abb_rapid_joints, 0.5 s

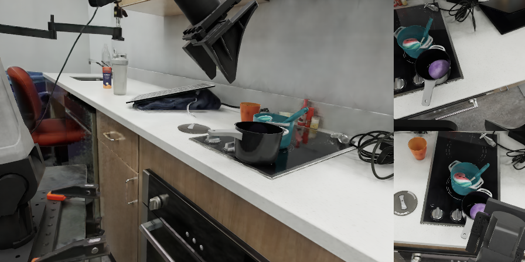R joints 0 79 91 -58 1 -1, 337 -4 206, 70 -1 -71, 0 -100 2, 73. Camera 135 -426 234, 35 89 -28, 93 -35 7
MoveAbsJ [-0.2,78.9,91.0,-57.5,0.7,-1.0], vmax, fine, tool0;
g_MoveTo 73.3;

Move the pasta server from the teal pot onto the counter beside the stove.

MoveAbsJ [1.2,96.8,107.1,-54.0,-13.0,-7.1], vmax, fine, tool0;
g_MoveTo 66.5;
